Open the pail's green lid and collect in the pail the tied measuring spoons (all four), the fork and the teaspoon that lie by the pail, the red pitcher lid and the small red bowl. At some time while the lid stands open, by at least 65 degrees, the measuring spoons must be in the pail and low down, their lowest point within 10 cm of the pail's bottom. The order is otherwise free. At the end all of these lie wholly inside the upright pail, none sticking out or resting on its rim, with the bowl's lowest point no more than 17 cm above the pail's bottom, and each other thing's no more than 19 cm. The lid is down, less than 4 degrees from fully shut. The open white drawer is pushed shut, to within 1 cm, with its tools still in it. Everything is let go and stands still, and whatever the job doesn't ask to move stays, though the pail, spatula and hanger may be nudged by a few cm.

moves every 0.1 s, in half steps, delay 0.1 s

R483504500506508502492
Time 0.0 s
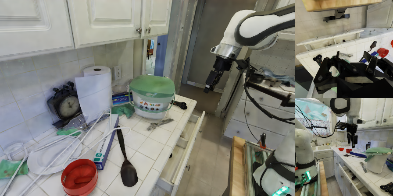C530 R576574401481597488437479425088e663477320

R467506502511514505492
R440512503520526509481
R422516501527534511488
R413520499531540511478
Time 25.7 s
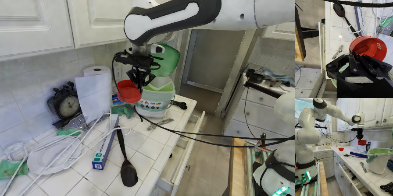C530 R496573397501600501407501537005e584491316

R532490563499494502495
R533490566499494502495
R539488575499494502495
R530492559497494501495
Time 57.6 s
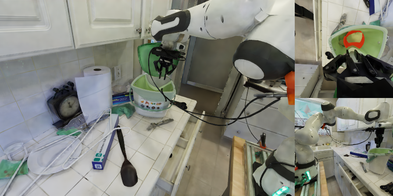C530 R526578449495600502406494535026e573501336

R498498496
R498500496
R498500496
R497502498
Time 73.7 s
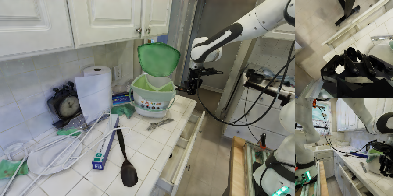C530 R581607461505599488409500458042e627484374

R499434430509508508490
R503410403514508512490
R504392384518510512490
R508388375522510510490
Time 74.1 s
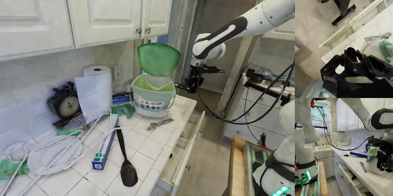C530 R577598453497599489408493462042e627479363

R487394380523512508490
R467404388525512510490
R446432420522510507490
R435456449518508505490
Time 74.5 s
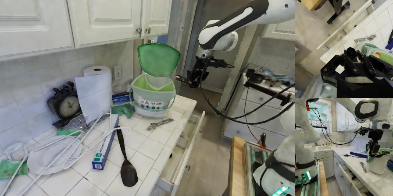C530 R570582438490599498407490466042e625473342

R429478473515508503490
R421494495511508502490
R417504509508508503490
R409504520506506502490
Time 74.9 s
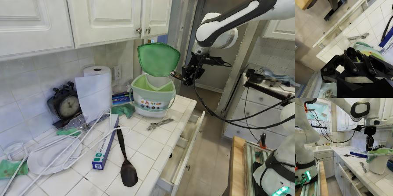C530 R558578434488599503406490467042e624472336

R434506523506504499490
R430508528504504498490
R424510530506504499490
R411508531506504499490
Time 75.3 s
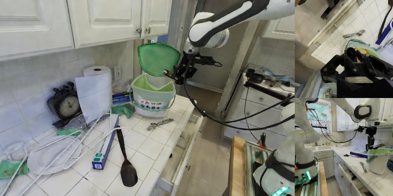C530 R549578435488599504406490468042e623473341

R430508525
R424508526
R420506528504504501490
R408506529507504500490
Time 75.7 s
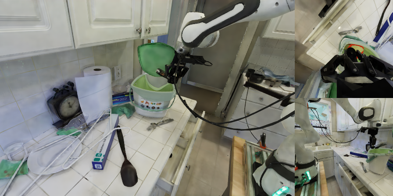C530 R537578438487599505406490469042e621475351

R427506523504502501490
R424516523
R423526528502504501490
R415532529501506503490
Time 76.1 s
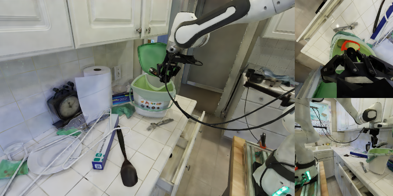C530 R526579441487599506405489469042e619479360

R428556528495506504490
R447578529489506505490
R463594530487506505490
R473602530488506507490
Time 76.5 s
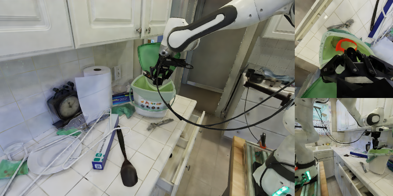C530 R518588443484599500405485472042e616484370

R475602526488506507490
R478590519492504504490
R478586514495502504490
R476588510495502504490
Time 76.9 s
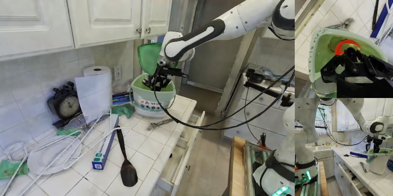C530 R517601445481598493405480477042e614491379

R479566510
R481560511
R482554512
R485554512507498500490
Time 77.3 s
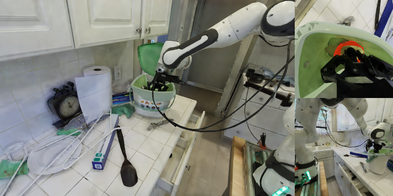C530 R515613445480597488405477479042e612497386

R485554512507498500490
R488540511507500500490
R488524511508500498490
R489510512508500498514
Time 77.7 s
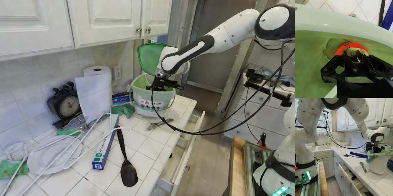C530 R514619445479597488405477478042e611500388

R492502512508500498511
R492502512508500498511
R493502510508500498505
R494504506
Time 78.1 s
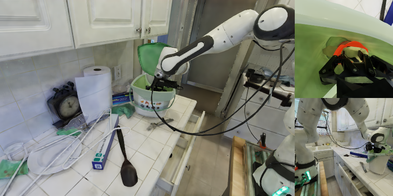C530 R514619446480597490405478477053e611500388

R497504501
R498504499
hold
hold
